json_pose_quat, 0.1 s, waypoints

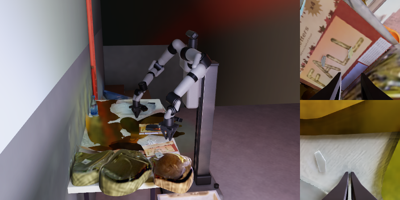R 396 -25 14, 0 2 -100, 78 63 1, 3. L 240 528 112, 0 0 -100, -68 74 0, 24. Camera 480 1865 840, -9 -93 -34, -100 10 0
{"right": {"position": [0.396, -0.025, 0.014], "rotation": [0.005, -0.430, -0.903, -0.006], "gripper": 0.003}, "left": {"position": [0.240, 0.528, 0.112], "rotation": [0.000, 0.364, -0.932, 0.001], "gripper": 0.024}}

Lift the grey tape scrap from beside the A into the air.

{"right": {"position": [0.386, -0.030, 0.034], "rotation": [0.001, -0.429, -0.903, 0.001], "gripper": 0.011}, "left": {"rotation": [0.004, 0.363, -0.932, -0.002], "gripper": 0.025}}
